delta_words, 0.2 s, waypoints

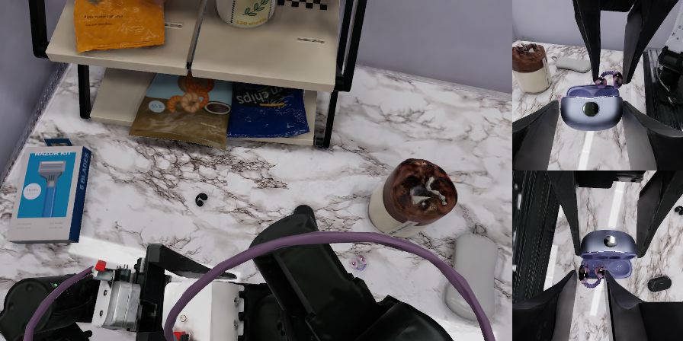R -12 523 27, -65 76 6, 1 -7 100, 28. L -41 548 47, 98 -17 -5, -5 -1 -100, 63. Camera 777, 0 92 39, 100 0 0

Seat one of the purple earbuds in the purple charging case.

R left 3 down 6 away 3 tipaway 0 close 6 L right 0 close 41
